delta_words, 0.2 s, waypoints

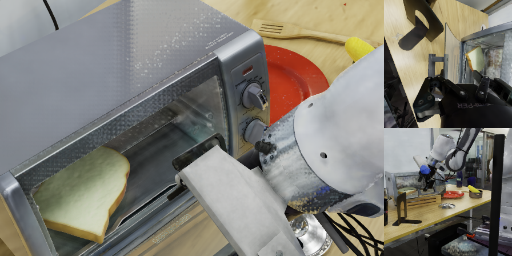R 6 505 361, -51 83 20, -60 -51 62, 88. Camera 668, 0 69 72, 100 0 0

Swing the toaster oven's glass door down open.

R right 12 down 1 away 5 tipaway 2 cw 1 tipleft 1
